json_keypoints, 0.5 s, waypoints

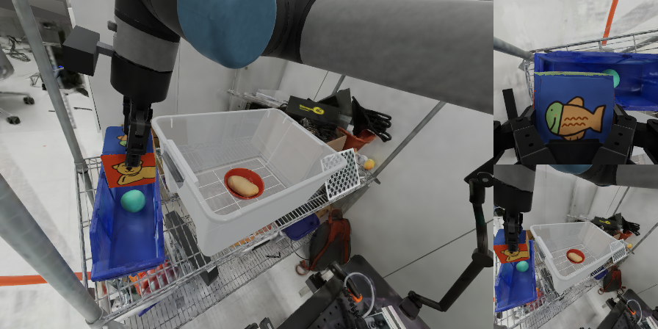R 692 335 322, 3 18 -98, 99 -16 0, 66. Camera 370 371 571, 55 -56 -62, -53 -81 26
{"arm": {"points": [688.7, 312.9, 439.9, 649.9, 341.8, 322.0, 734.9, 328.3, 322.1]}}

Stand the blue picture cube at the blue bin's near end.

{"arm": {"points": [682.2, 337.1, 234.8, 663.3, 364.2, 117.1, 708.7, 355.5, 116.9]}}
